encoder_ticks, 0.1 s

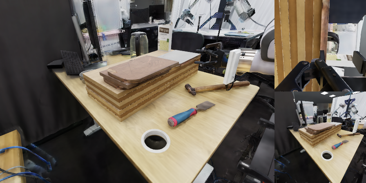R joints -2 13 -29 -159 139 97 -81, 509 -119 161, 98 19 -7, 6 3 100, 55. Camera 164 513 357, 70 -51 -50, -61 -79 -4
2025,2197,1722,243,3628,3153,1130,55

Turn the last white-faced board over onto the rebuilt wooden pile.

2006,2324,1755,279,3715,3029,1126,54
